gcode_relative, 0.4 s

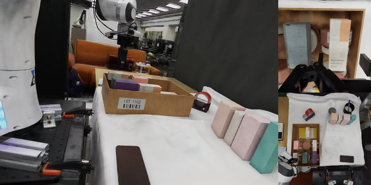R 357 465 188, 0 -2 -100, -1 100 -2, 67. Camera 183 -450 347, 31 90 -31, 95 -27 19

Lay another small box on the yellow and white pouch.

G91 G1 X0.3 Y0.3 Z0.2 A0.0 B0.0 C0.0 S65.8
